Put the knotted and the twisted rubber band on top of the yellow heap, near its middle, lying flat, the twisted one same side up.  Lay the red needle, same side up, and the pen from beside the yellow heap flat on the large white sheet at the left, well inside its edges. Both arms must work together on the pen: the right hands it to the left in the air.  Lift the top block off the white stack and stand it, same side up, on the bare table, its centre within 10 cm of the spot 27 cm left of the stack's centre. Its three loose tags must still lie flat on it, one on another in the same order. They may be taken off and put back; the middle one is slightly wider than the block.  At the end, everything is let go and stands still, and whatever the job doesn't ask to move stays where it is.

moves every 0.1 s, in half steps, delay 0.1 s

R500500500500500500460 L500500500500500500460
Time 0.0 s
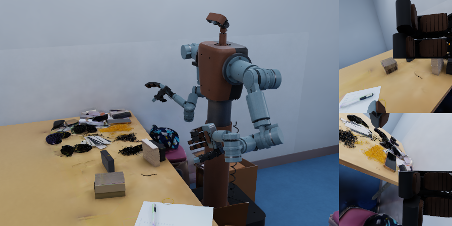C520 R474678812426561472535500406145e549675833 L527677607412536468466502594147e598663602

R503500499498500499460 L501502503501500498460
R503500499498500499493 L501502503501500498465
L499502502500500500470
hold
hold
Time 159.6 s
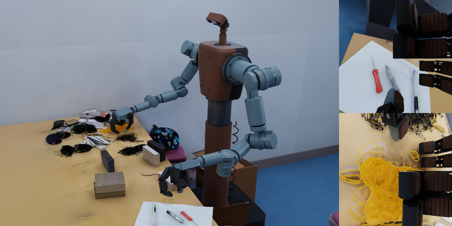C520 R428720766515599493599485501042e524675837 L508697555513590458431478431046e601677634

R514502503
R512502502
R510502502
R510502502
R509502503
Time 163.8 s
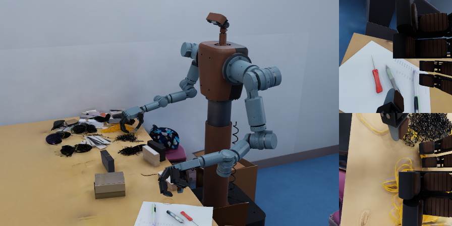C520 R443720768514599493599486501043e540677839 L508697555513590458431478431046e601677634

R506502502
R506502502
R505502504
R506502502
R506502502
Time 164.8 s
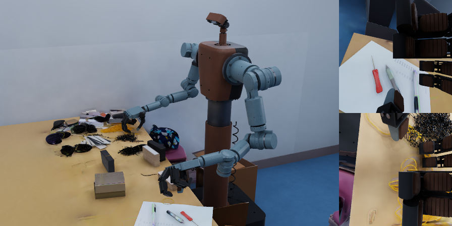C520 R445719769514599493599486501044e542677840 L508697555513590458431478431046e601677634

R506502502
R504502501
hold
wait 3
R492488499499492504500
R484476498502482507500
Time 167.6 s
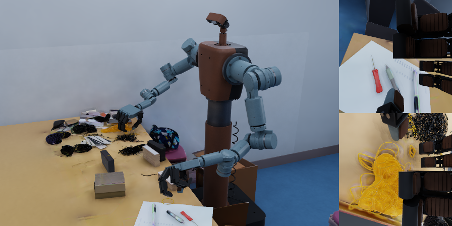C520 R437718769497600503590501544042e506660863 L508697555513590458431478431046e601677634

R496504499501494503500
R496502501501494503500
R495502502501494503500e504504495
R496502501e508508495
hold
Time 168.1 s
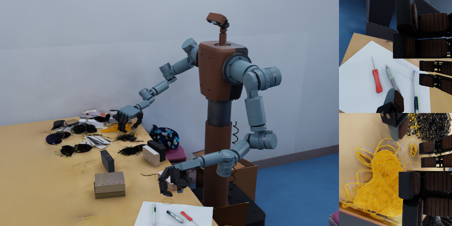C520 R436719769495600503588503548042e505659863 L508697555513590458431478431046e601677634

hold
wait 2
R496502499499494502491
R494502498497490501491
R492502499497492501500
R492502497499492502500
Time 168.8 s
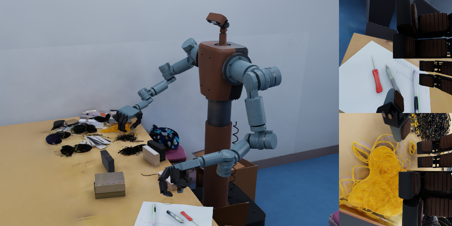C520 R435719769494600502585504553032e504659861 L508697555513590458431478431046e601677634

R494502498499494502500
R494502498499494502500e509512488
R496502499497494501500e511514487
R494502500497494501500
R496502499
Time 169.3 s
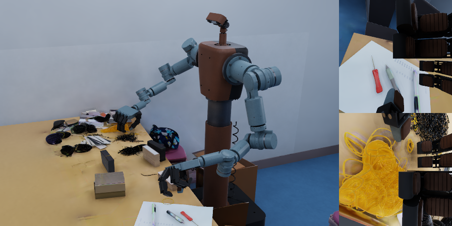C520 R434720768493600500581506558032e503661858 L508697555513590458431478431046e601677634

R496502499499494502500
R498504499497490503500e505512481
R496504501497490501500e506514479
R496506501497492501500
R496504501499492502500
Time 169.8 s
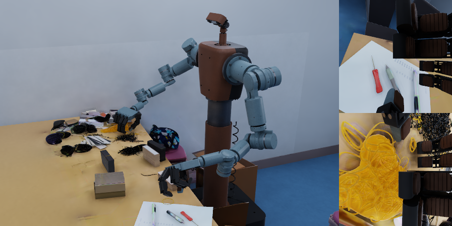C520 R434721768493600497576507564032e502662854 L508697555513590458431478431046e601677634

R496504499497490501500
R496502499497492501500
hold
Re506506496
Re508506496
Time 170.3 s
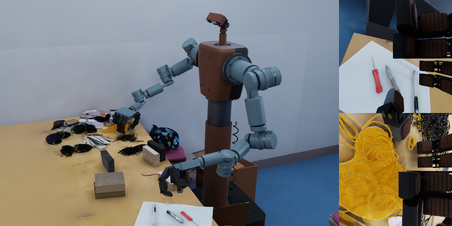C520 R433721768491600496573509568032e500662851 L508697555513590458431478431046e601677634

hold
hold
hold
hold
hold
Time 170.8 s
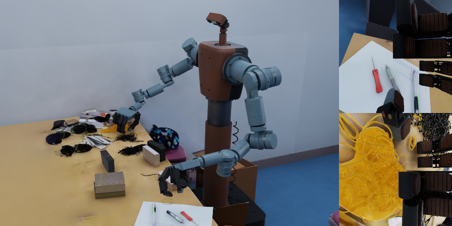C520 R433721768491600496573509568032e500662850 L508697555513590458431478431046e601677634

hold
hold
R500502500
R500504500
R500506500
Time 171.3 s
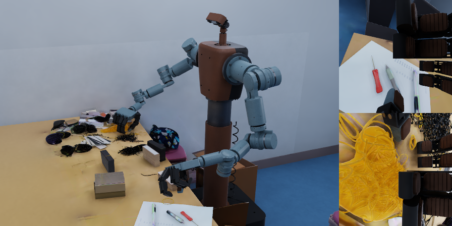C520 R433722768492600496573509568032e500662850 L508697555513590458431478431046e601677634

R500504500
hold
hold
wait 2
R496494499497512501495
R493488495497526503495
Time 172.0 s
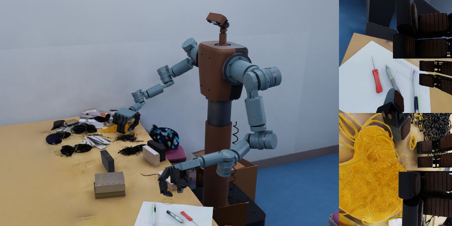C520 R432722767491600495574510567031e501663850 L508697555513590458431478431046e601677634

R499494497497520501493
R501500498498510499500
R498502499498508499500
R499500497498508499500
R497500497497508501500
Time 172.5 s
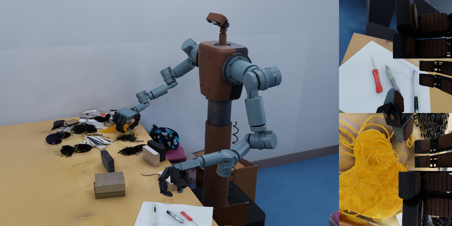C520 R431721767489599495583511555022e507666852 L508697555513590458431478431046e601677634

R497500497497508501500
R499502497498508499500
hold
hold
hold
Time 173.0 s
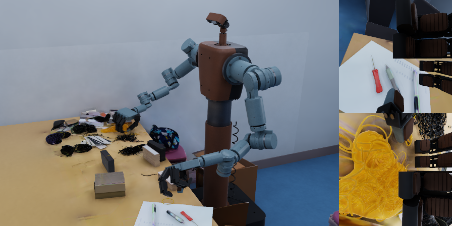C520 R431721767489599495586513550022e509667851 L508697555513590458431478431046e601677634

hold
R499500497
R497500497
R497500497
hold
R501504498
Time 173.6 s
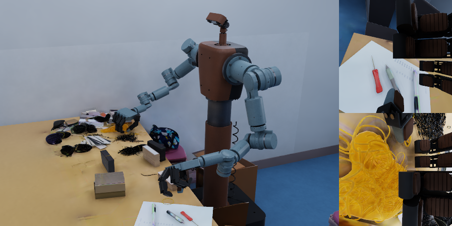C520 R430721766489599494586513550022e509667851 L508697555513590458431478431046e601677634

R500506500
R500504500
R500504500
R500504500
R499504497
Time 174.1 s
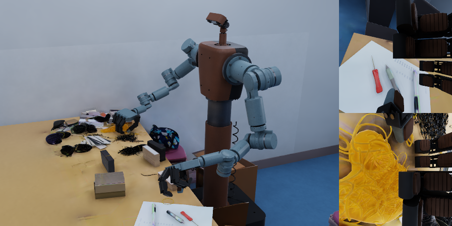C520 R431722766489599494586513550021e509667850 L508697555513590458431478431046e601677634

R500500500
R500500500
hold
hold
hold
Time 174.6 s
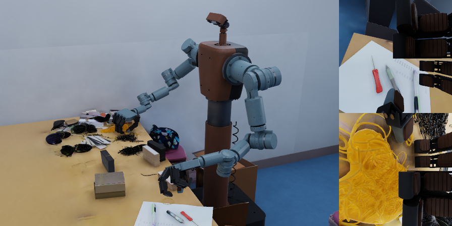C520 R430722766489599494586513550021e509668849 L508697555513590458431478431046e601677634

hold
R499496497491498507500
R496494494482494515500
R497498497487496506500
hold
hold
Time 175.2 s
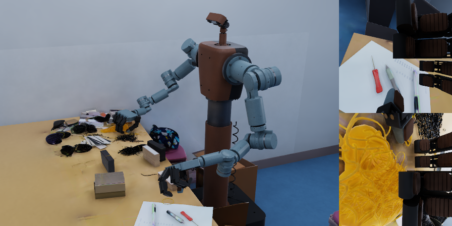C520 R430722766483598486583522551021e508669844 L508697555513590458431478431046e601677634

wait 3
R500502500
R500506500
R500506500
R500500500
R500500500
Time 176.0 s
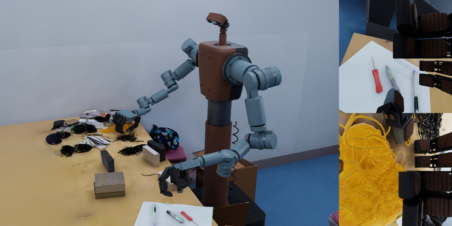C520 R430722765483597485583522551020e508669844 L508697555513590458431478431046e601677634

hold
hold
hold
hold
R500502500
R500504500
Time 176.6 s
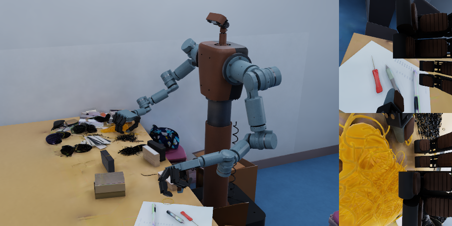C520 R430722765483597485583522551020e508669843 L508697555513590458431478431047e601677634

R500506500
R500504500
hold
hold
hold
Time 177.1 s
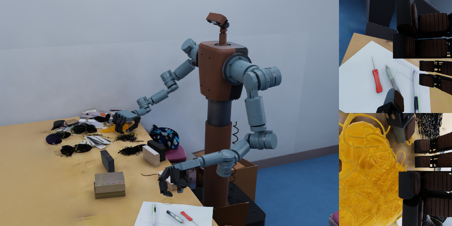C520 R430722765483597485583522551019e508669843 L508697555513590458431478431047e601677634

hold
R499502502503504499496
R499504502503510499500
R504502501503510499500
R503504503503512499500
R501502503501514498500
R501502503501508496500
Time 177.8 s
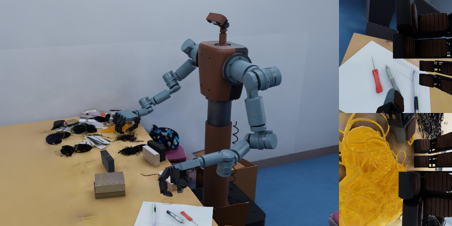C520 R429723766482598488588521542016e512670845 L508697555513590458431478431047e601677634

R503502503
hold
hold
hold
R500502500500502500493
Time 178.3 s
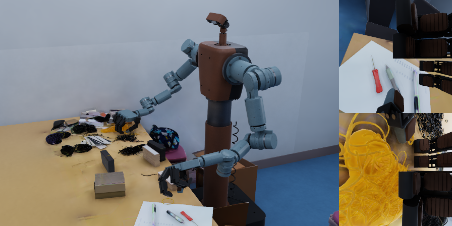C520 R429723766482598489588521542017e513671845 L508697555513590458431478431047e601677634

R500502500500502500493
hold
hold
hold
hold
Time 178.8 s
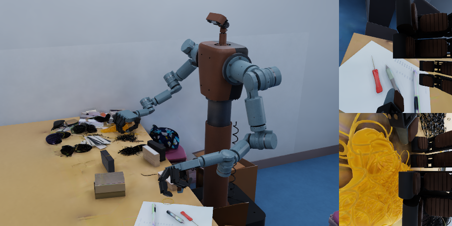C520 R429724766483598489589520541006e513670846 L508697555513590458431478431047e601677634

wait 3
R500490500
R498480499
R496478499500496500519
R496480501503492497520
R496488501503496499510
R497496501
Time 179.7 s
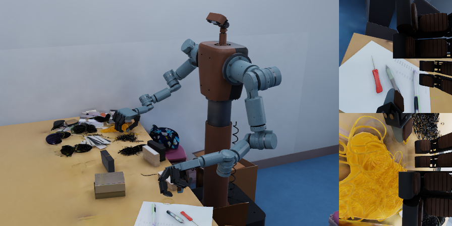C520 R429719766484598490588519544024e512669849 L508697555513590458431478431047e601677634

hold
hold
hold
R501502498503498499495
R501504498503496499495
R501502496
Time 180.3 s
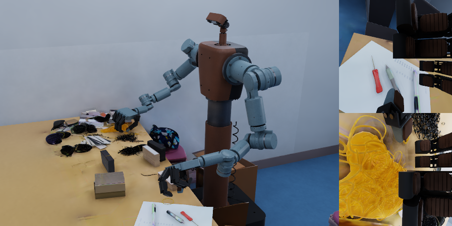C520 R430720766485598491587518545021e512669849 L508697555513590458431478431047e601677634

R503504497503498499500
R503504497503496497500
hold
R500502500
R500506500
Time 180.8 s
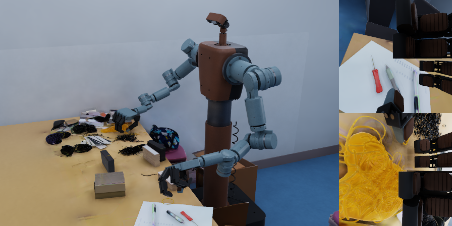C520 R430720765486599492587516547021e510668849 L508697555513590458431478431047e601677634

R500506500
R500506500
R500504500
R500504500
R500506500
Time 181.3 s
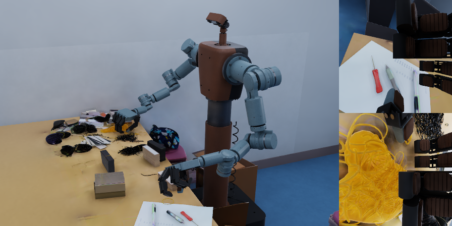C520 R430722766487599492587516547021e510669849 L508697555513590458431478431047e601677634

R500506500
R501504498
hold
hold
hold
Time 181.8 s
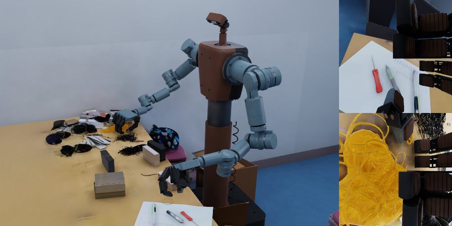C520 R430722765487599492587516547020e510669848 L508697555513590458431478431047e601677634

hold
R500504500
R499504502
R500504500
R500506500
R500500500
R500500500
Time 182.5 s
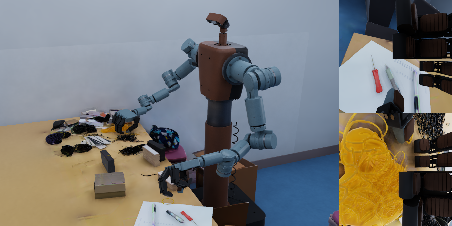C520 R429723765486599491587516547019e510669847 L508697555513590458431478431047e601677634

hold
hold
hold
hold
R498500499488496509500
R499500497476494519500
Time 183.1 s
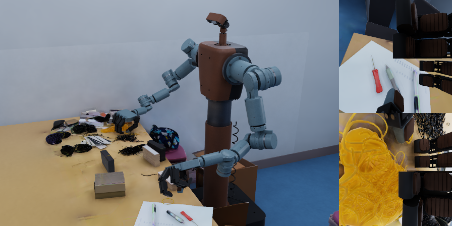C520 R429722765483598488585521548019e509669845 L508697555513590458431478431047e601677634

R499498496485496512500
R501498496
R500500500
hold
hold
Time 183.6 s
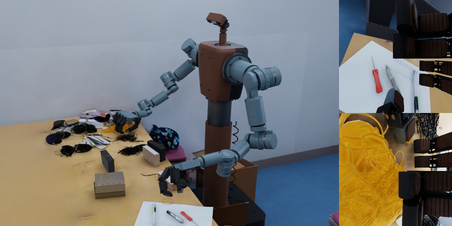C520 R429722765478596481583528548017e508669839 L508697555513590458431478431047e601677634

R499488502501506498500
R499476504501510498500
R487462502497514497540
R471448498494520494540
R464444500493522495540
R460446505493522495540
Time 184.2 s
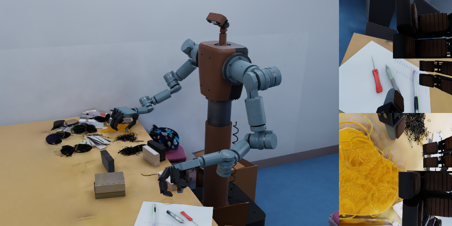C520 R424712765480596483591525534069e513670845 L508697555513590458431478431047e601677634

R480470501494512498540
R498492499498502499540
R501500498500500500527
R500500500500500500511
hold
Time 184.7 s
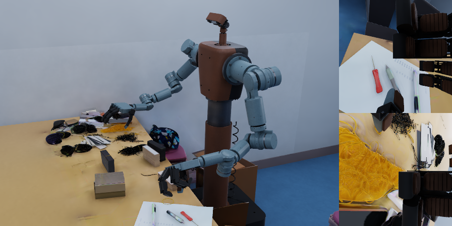C520 R421708766479596482593525527127e514671846 L508697555513590458431478431047e601677634

hold
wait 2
R499496497e499500497
R493488491497502503500e499502491
R486478484493506508500e499504478
R484470479490510509500e502508471
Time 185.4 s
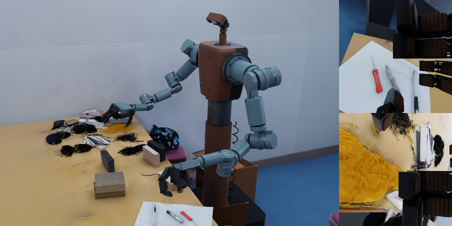C520 R420707764477595481593528525127e515671843 L508697555513590458431478431047e601677634

R477458477488516510500e505508463
R472454477486520510500e506508455
R471452481482522508500e506508449
R470454489485526507500e509506446
R471462498485532505500e510504442
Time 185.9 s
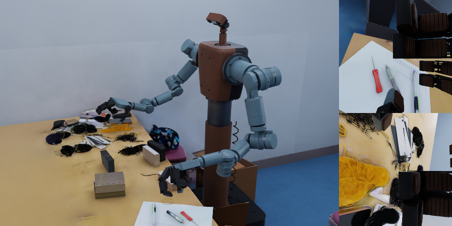C520 R411694760462589476592539502127e516673831 L508697555513590458431478431047e601677634

R473470505485536501500e512502438
R480484510487536495500e514500437
R485500518488538491500e516496438
R493516525490540486500e516494438
R504530525492538480500e520492439
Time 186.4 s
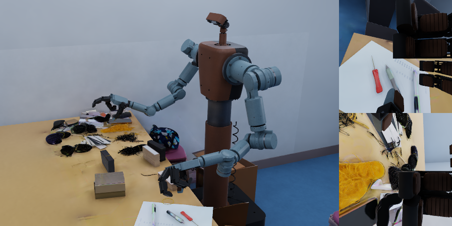C520 R406692766458589483587534464128e520673815 L508697555513590458431478431047e601677634

R515544524496536477500e518490443
R527552520497532473500e519488447
R533556514498528471500e519488454
R539558510499524472500e515488459
R541552504501518475500e514488467
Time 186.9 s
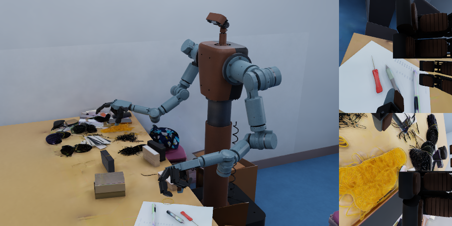C520 R413706772478597493578513439128e524670802 L508697555513590458431478431047e601677634

R538544501501514479500e512490472
R530534500502510484500e507492479
R517520500500506489500e504496489
R507506498e501498496
hold
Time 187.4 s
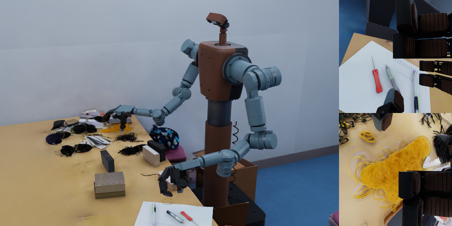C520 R419714773490599495574504432128e527668797 L508697555513590458431478431047e601677634

hold
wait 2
R499504497
R499506497
R501506498
R501506498
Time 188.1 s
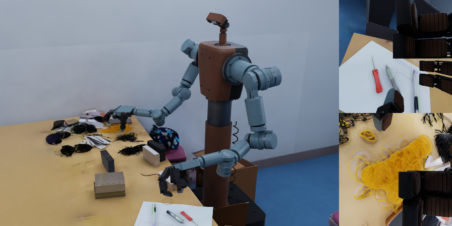C520 R419715773491599494573503432128e526668797 L508697555513590458431478431047e601677634

R499506497
R499504497
R499504497
R499504497
R501504498
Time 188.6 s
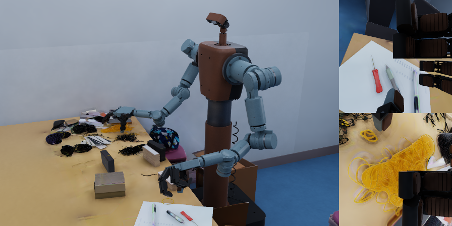C520 R419716772491599494573503432128e525667796 L508697555513590458431478431047e601677634

R501504498
R499504497
hold
R501504498
R501504498
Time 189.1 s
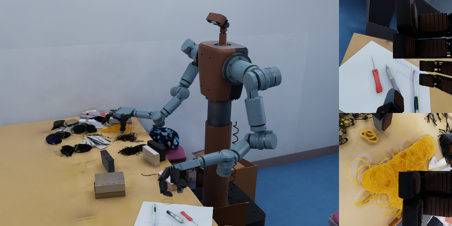C520 R419717772491599494573503432128e524667796 L508697555513590458431478431047e601677634

R499504497
hold
hold
hold
hold
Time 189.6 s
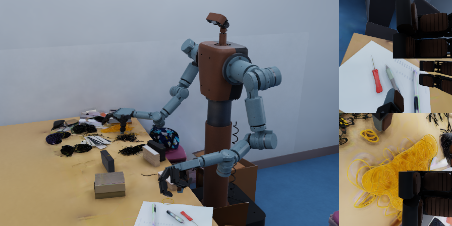C520 R419718772491599495573503432128e523666796 L508697555513590458431478431047e601677634

hold
R500502500
R500504500
R500504500
R500506500
R500506500
R500500500
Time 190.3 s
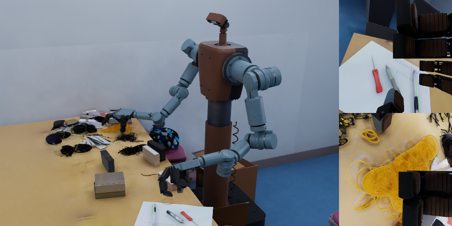C520 R419718771490599494573503432128e522666796 L508697555513590458431478431047e601677634

R500500500
hold
hold
hold
hold
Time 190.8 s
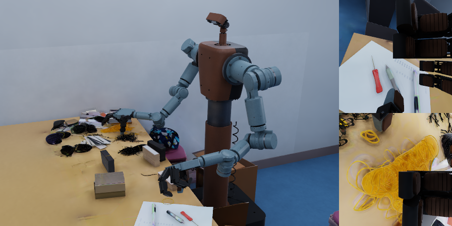C520 R419718771490599494573503432127e523667796 L508697555513590458431478431047e601677634

R510500508
R521500514
R524504515
R524506517
R524504517
R524502517
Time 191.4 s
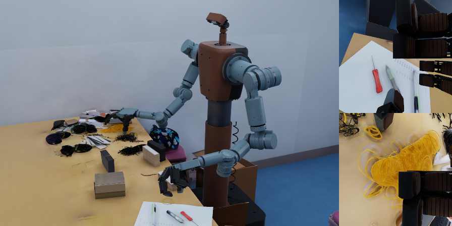C520 R424718775490599494573503432128e530670799 L508697555513590458431478431047e601677634

R517502512
R517504511
R521502514
R524504517
R522502516
